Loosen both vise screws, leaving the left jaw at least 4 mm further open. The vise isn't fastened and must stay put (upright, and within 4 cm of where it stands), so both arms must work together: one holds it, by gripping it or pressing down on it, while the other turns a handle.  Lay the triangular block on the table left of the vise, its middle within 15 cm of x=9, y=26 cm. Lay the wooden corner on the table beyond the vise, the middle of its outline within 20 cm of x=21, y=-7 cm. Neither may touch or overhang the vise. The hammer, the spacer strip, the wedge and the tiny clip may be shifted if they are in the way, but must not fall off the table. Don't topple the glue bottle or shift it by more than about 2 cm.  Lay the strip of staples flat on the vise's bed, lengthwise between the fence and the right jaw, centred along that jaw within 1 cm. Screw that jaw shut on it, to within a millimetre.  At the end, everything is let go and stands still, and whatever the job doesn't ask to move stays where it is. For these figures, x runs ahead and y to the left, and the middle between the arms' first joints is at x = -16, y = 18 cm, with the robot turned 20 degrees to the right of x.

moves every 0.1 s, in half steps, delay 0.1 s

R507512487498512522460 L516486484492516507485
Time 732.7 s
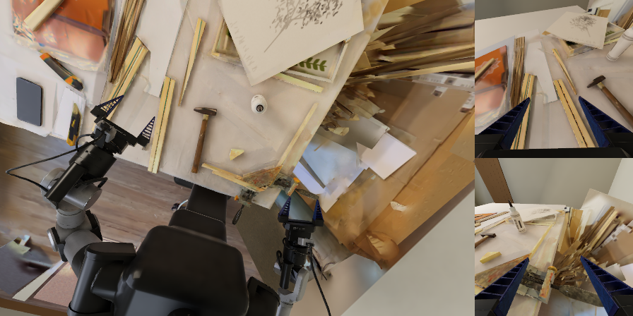C614 R565660135512526596599499488104e531598019 L428662220549559564579501438104e364633123

R513524474495526541460 L531472469483530514485
R513540454490542565461 L548452455480538518491
R512550443490552581480 L565446439476544518500
R506556435489558584492 L566446429476540515500
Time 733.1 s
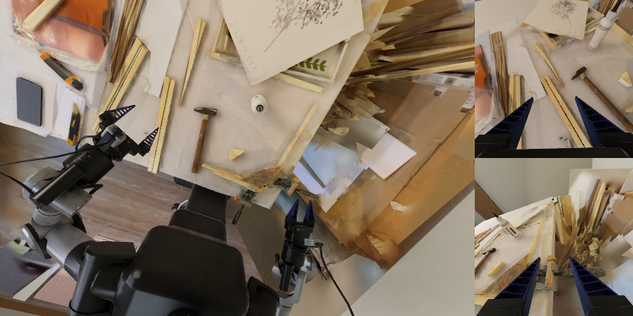C614 R568667127525539589582541459052e530594018 L438655208556574538559496420089e358623140

R502558433487560585500 L562448427476532515500
R491558430485562581500 L561452421475526513500
R486558428482562579500 L559454417475522513500
R472554429479564578500 L562458418475516513500
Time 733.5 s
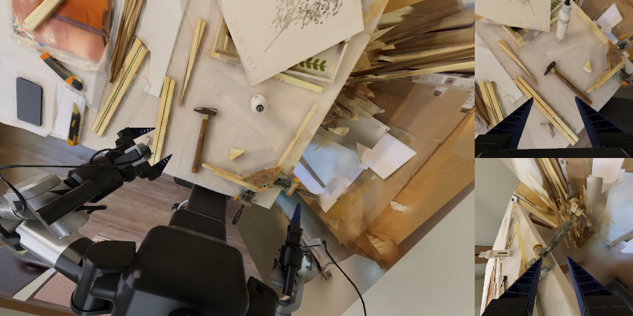C614 R567680112529566569517568428051e532586019 L451645191554584511544483412089e360607163

R467552427475562575500 L564460421477512513500
R453546428465558574500 L573466426479508512500
R448544426456552574500 L579472432482506512500
R444524431451532577500 L587480429487506514500
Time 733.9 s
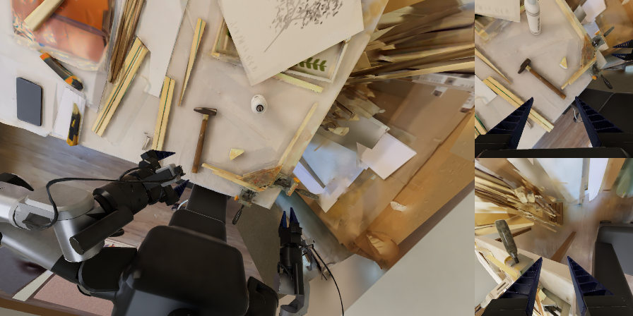C614 R557690097508592539449537423051e542579023 L466638175546589493542472414089e376594183

R448512426447516582500 L589486430492506514500
R427496430463524595500e595498562 L588500431497506515500
R402482438478542610500e538552516 L587510434500506516500
R380464461497566618500e487584475 L586526437505506518500
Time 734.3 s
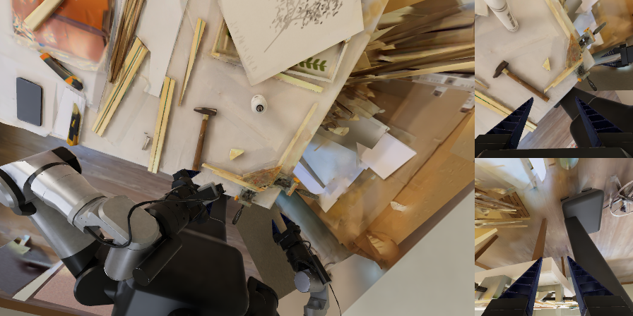C614 R545692083465592518432488427051e556577030 L484638161536593488543473414089e408594197

R372450484510582618500e450602455 L585538442511504517500
R386452501517594605500e417604445 L581552448515504515500e641472482
R412470498510586581500 L579562457517504514500e627474469
R429478496504580569500 L577572469518504508500
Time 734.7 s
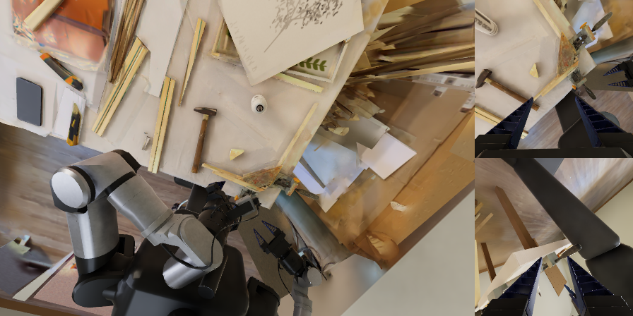C614 R522683082434548558428438469051e544593023 L502648150526597497543486411089e438592195

R437482494503582567500 L576576472518506504500
R439490488500584566500 L575578475517508502500
R440496483497584565500 L576576476518510499500
R448500481497568552500 L561562482512508498500
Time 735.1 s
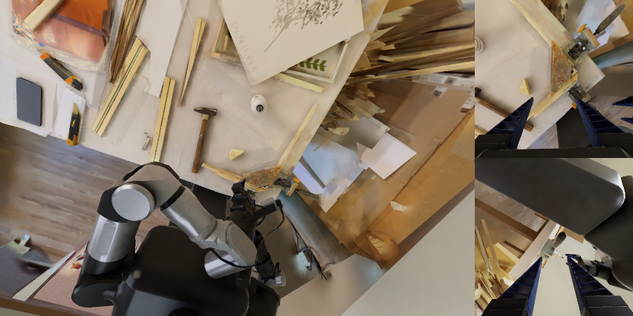C614 R510680080465520592459409505051e522603019 L518664144526596508537498407089e456594187

R455504481494550540500e398514510 L545548487508508498500
R479502491497526520500e439506509 L525526495505504497500e519498485
R495500496499508503500 L506508499e507490496
R504500500
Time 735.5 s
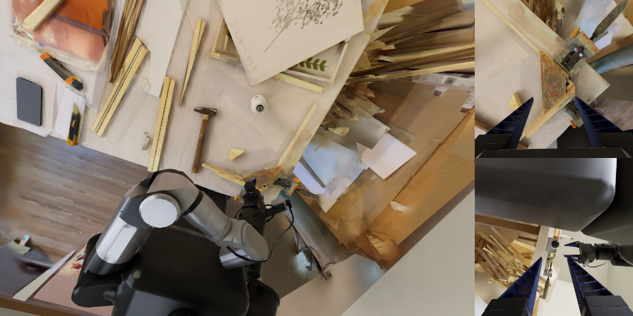C614 R504680078483518597477404514051e507606020 L524670142528596511534501406089e463597182

hold
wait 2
L507520501
L514540501
L515552503
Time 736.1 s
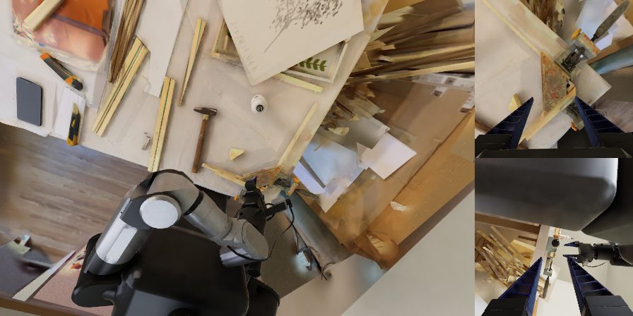C614 R505680078483518597477404514051e507606020 L526673142528595511534501406089e463598181

L516554505
L511540503
L505524502
L503508501
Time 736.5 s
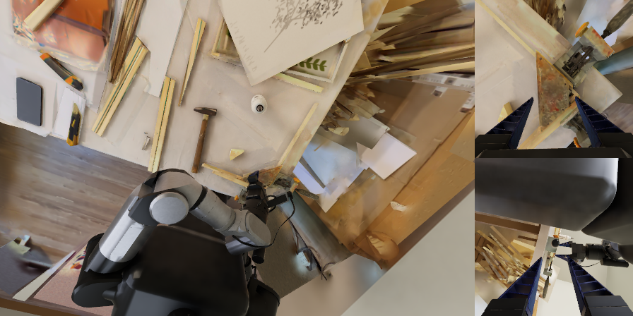C614 R505680078483518597477404514051e507606020 L528681143528595511534501406089e464601180

Le502492499
hold
hold
hold
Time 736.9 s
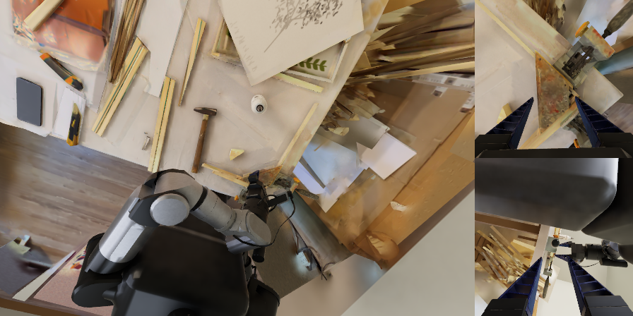C614 R505680078483518597477404514051e507606020 L528681143528595511534501406089e465601179

hold
L501502502500502500462
L501502502500502500462
L499502503501500502475
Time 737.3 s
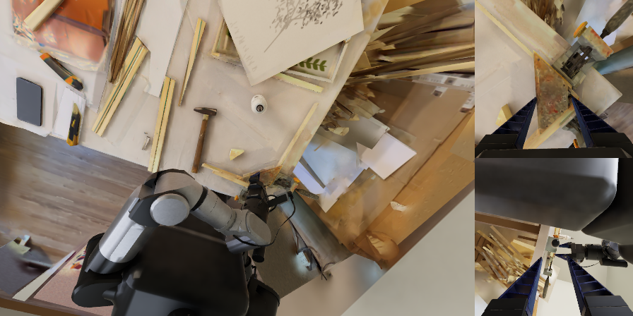C614 R505680078483518597477404514051e507606020 L528682142528595510533500406073e465601179

L499502503501500502478
L499502503501500502478
L499502503500500500478
hold
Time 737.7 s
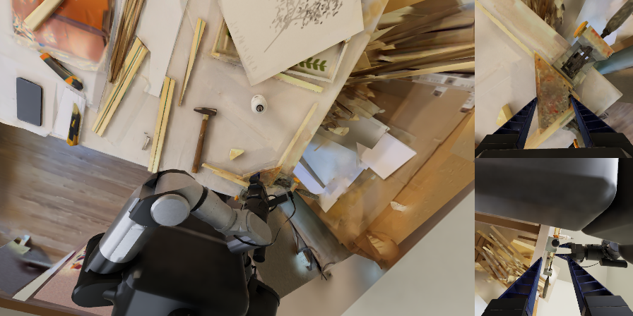C614 R505680078483518597477404513051e507606020 L528682142528596510533500406073e465600180

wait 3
L499492503
L499482503
L482444512501496502490
L468412517503492501490
L440440540504484500490
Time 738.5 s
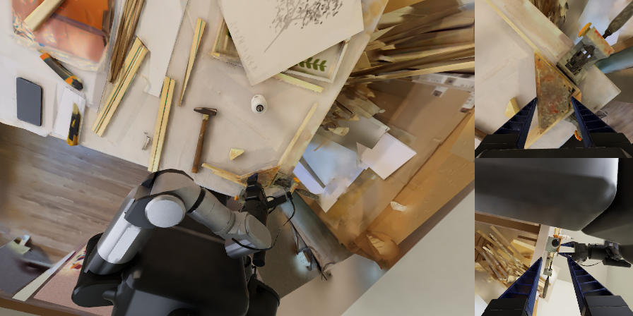C614 R505680078483518597477404513051e507606020 L524672146525596513538502407073e461597183

L411480554504478500490
L395500562505476504490
L398502559505478504490
L398502559505476504490
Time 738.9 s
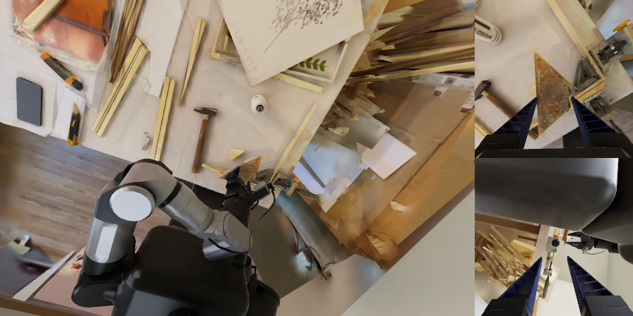C614 R505680078483518597477404513051e507606020 L504670159520596521554507416073e448593192

L396502560505476504490
L396502560505476504490
L396504560505476504490
L398504559505476504490
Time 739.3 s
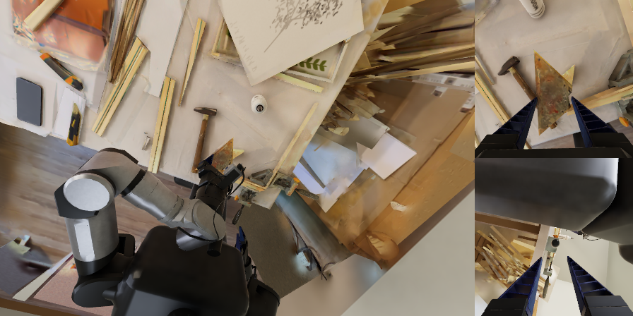C614 R505680078483518597477404513051e507606020 L482671173512595528569512429073e429591198

L396502560505474504490
L397502561505474504490
L397504561505476504490
L420540546504482503490
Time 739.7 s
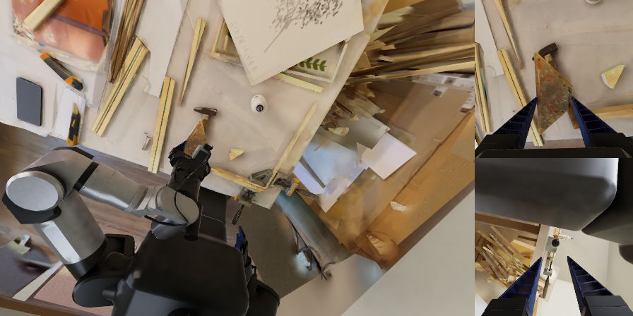C614 R505680078483518597477404513051e507606020 L461671186503594533582517445073e410590199

L444574531503486501490
L468570508499492503490
L487550501
L503532496
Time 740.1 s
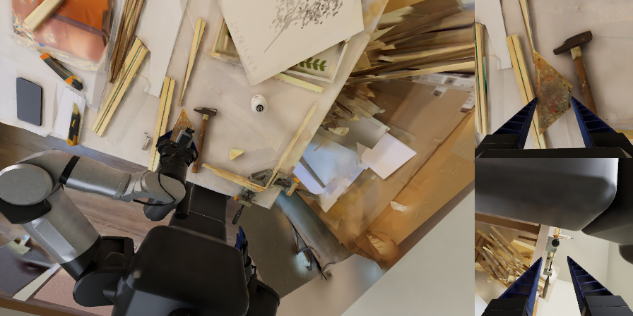C614 R505680078483518597477404513051e507606020 L453684191500594535585518450073e401594197

L501524497
L504512498
L504504498e494510497
L504500500e494508497
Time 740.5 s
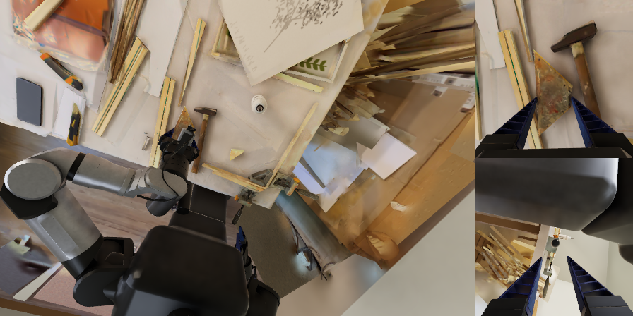C614 R505680078483518597477404513051e507606020 L453687190499594534585519451073e402597197

L504498500
L504498500
L504498500
hold
L503498501499502498515
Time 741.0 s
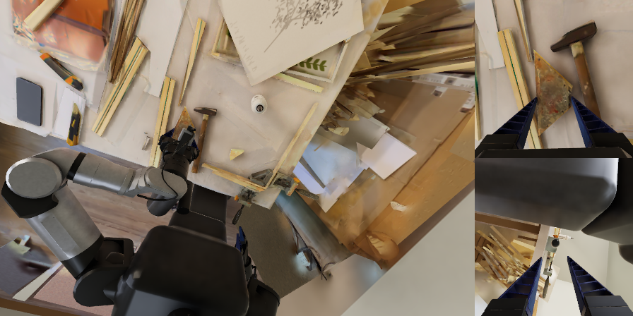C614 R505680078483518597477404513051e507606020 L453687190500594534585518450073e401598197

L502500499499502498515
L500500500500500500512
hold
hold
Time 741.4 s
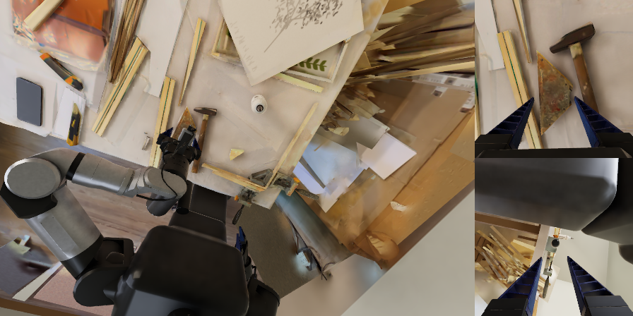C614 R505680078483518597477404513051e507606020 L453687190500594534585518450086e401597197

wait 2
L501470502
L505440504
L546424500502516492500
L581424485502532483500
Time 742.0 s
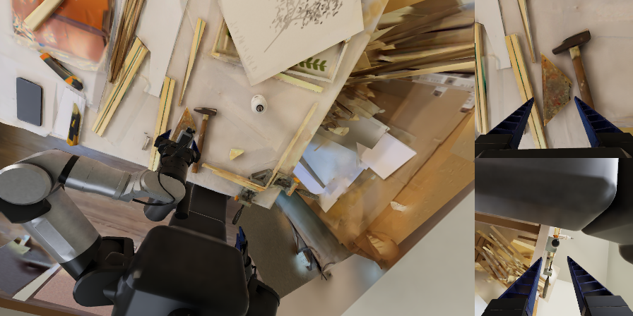C614 R505680078483518597477404513051e507606020 L456677190502594534583517447087e402593197

L607454462501548477500
L619484446502556474500
L616498434500558475500e531546503
L613500431500560475500e525552500
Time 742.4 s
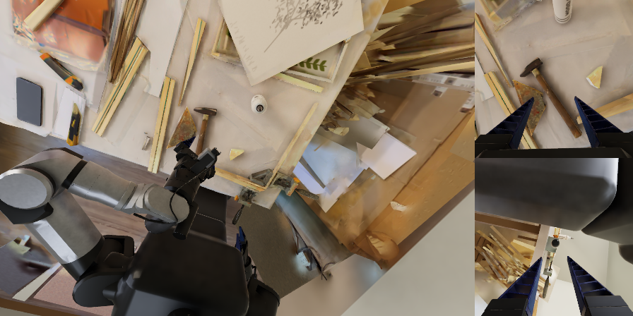C614 R505680078483518597477404513051e507606020 L480671181532591528558505419087e408593198

L611500423499558473500
L605500422499558473500
L603502421499558473500
L604502427500556475500
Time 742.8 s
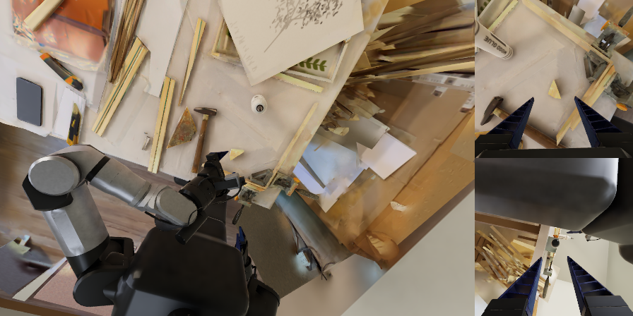C614 R505680078483518597477404513051e507606020 L504670164558581507517496401087e415601198

L607502432500556475500e539540492
L613500440502556474500e547536490
L614502442500552475500
L615504444501550477500
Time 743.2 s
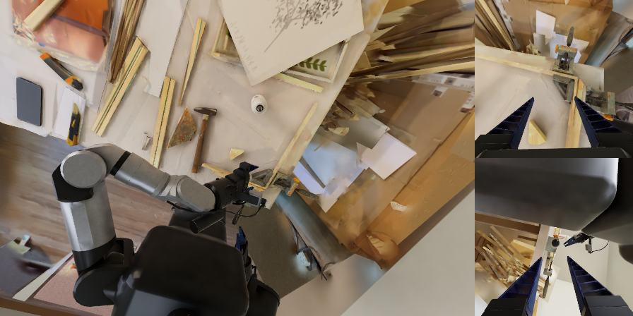C614 R505680078483518597477404513051e507606020 L527670148570568478473497404087e426607196

L613522452501532486500
L616536457502516492500e605532458
L592538463501508497500e583540456
L571530475
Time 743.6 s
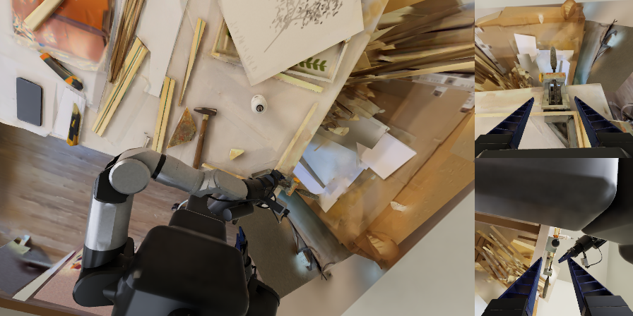C614 R505680078483518597477404513051e507606020 L549675137570563466456500410087e443610191

L537516493
L511506499
L500504504
hold
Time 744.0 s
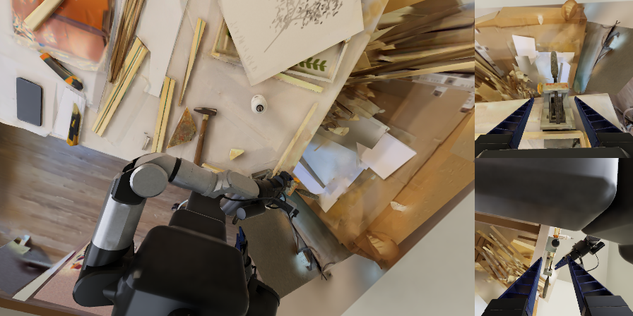C614 R505680078483518597477404513051e507606020 L554677136570563466457500410087e449613187

hold
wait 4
L508508498500498500512
L517516493500498500512
L526524486498500501506
